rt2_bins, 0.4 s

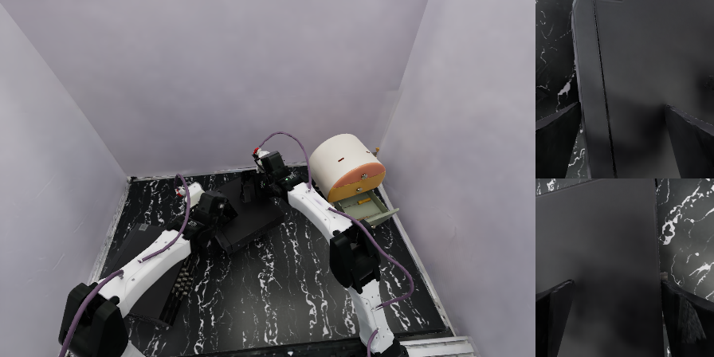R 503 3 159, 56 54 -63, 41 -84 -35, 84. L 415 123 159, 77 12 -63, 40 -86 33, 86. Camera -48 -33 873, 65 -2 -76, -7 -100 -3

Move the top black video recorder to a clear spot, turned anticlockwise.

0 138 111 102 128 128 123 18 142 107 108 125 120 125 13
